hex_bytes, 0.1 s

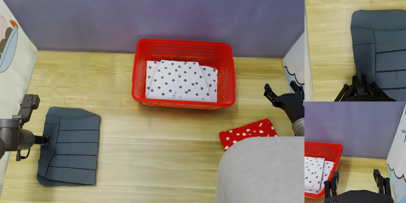R 379 762 434, -14 27 95, 99 2 14, 72. L -363 935 322, 0 96 28, 100 0 0, 9. Camera 980, 0 89 45, 100 0 0

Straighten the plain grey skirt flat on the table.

8008008008008008000007D77E8817800800800FFF
